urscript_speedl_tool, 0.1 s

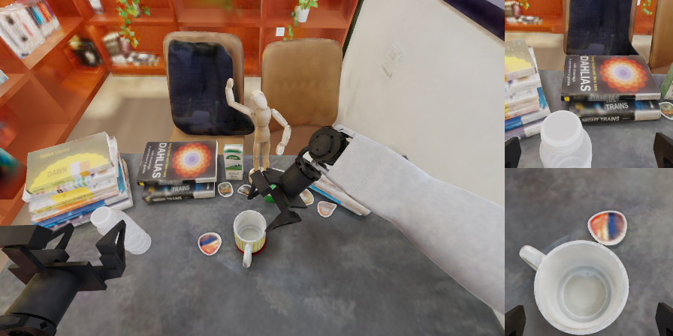R 23 475 227, -62 72 -30, -43 0 90, 86. L -269 375 146, -3 32 95, 100 -1 4, 89. Camera 606, 1 80 60, 100 -1 0

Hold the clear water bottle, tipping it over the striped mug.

speedl(in_tool([0.101, -0.012, 0.067, -0.18, 0.08, 0.21]), a=5) # right
rq_move(28) # right
speedl(in_tool([-0.075, -0.020, -0.003, 0.07, 0.05, 0.00]), a=5) # left
rq_move(3) # left
